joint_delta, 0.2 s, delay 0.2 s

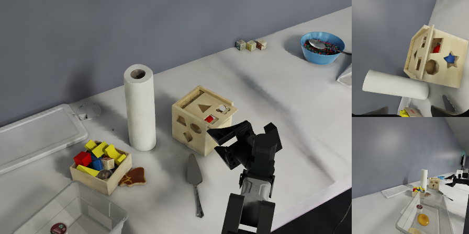R joints -47 99 63 28 -42 66, 419 -242 151, 99 -9 -11, -13 -30 -94, 74. Camera -302 309 1067, 64 -38 -67, -51 -86 0

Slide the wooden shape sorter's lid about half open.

R494574484633531648500
